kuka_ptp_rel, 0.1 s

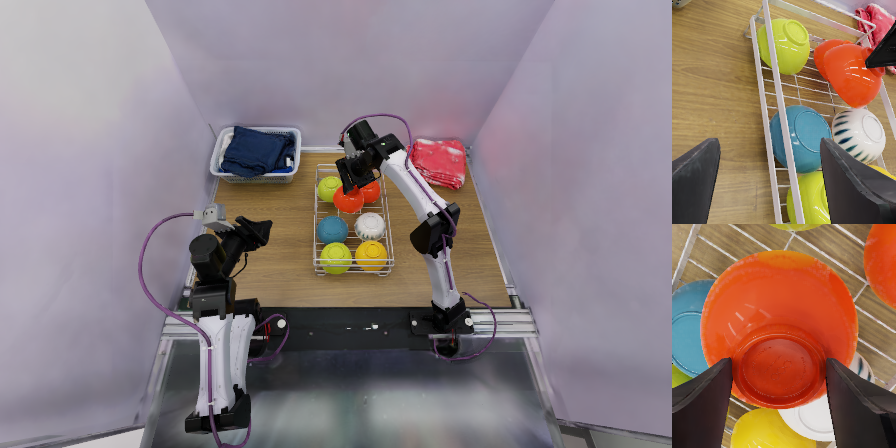R joints 33 128 139 -73 -7 5, 407 -16 200, 32 35 -88, 51 -85 -16, 52. L joints 6 22 39 -26 21 -30, 219 251 280, 95 -26 -16, -13 -83 54, 57. Camera -165 49 952, 49 -1 -87, -1 -100 1

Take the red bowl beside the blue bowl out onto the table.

R: PTP_REL {A1 -1.25, A2 -3.34, A3 -5.62, A4 3.53, A5 -2.67, A6 2.16}
R: GRIP(10.8)
L: PTP_REL {A1 -0.28, A2 2.69, A3 0.65, A4 0.55, A5 2.64, A6 -1.82}
L: GRIP(55.7)
